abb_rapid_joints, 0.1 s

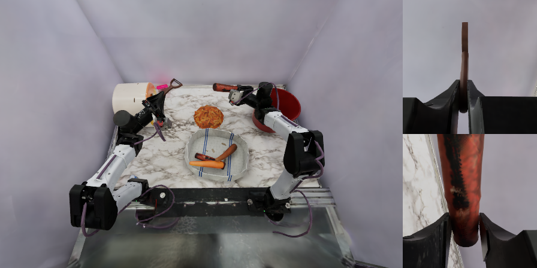R joints 12 104 72 17 -31 -74, 526 -130 230, 70 68 -21, 43 -16 89, 35. L joints -2 60 35 42 42 63, 353 209 345, 70 -68 20, -4 -32 -95, 10. Camera -110 16 853, 49 3 -87, 7 -100 0
T_ROB_R: MoveAbsJ [12.4,103.7,72.5,16.9,-31.0,-73.7], vmax, fine, tool0;
T_ROB_R: g_MoveTo 34.8;
T_ROB_L: MoveAbsJ [-1.7,60.5,34.8,42.4,41.6,63.4], vmax, fine, tool0;
T_ROB_L: g_MoveTo 9.7;

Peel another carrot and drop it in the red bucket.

T_ROB_R: MoveAbsJ [9.0,98.0,73.5,2.6,-22.4,-61.1], vmax, fine, tool0;
T_ROB_R: g_MoveTo 0.0;
T_ROB_L: MoveAbsJ [10.5,65.5,56.7,10.8,60.4,48.8], vmax, fine, tool0;
T_ROB_L: g_MoveTo 0.0;
